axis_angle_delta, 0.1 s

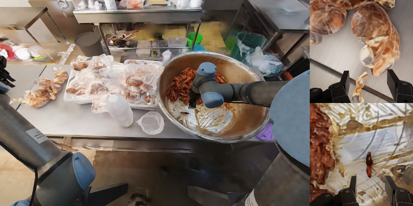R 536 -199 132, 0 1 -100, -99 14 0, 39. L 632 983 202, 0 0 -100, -86 -52 0, 52. Camera 132 4 825, 51 3 -86, 3 -100 -2

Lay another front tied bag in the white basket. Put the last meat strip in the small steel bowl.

right position: -0.3 2.2 -4.6; rotation: -0.22 0.90 -0.38 0.1; gripper: 4.0
left position: -0.2 0.2 -2.9; rotation: -0.98 0.02 -0.17 0.6; gripper: 5.2
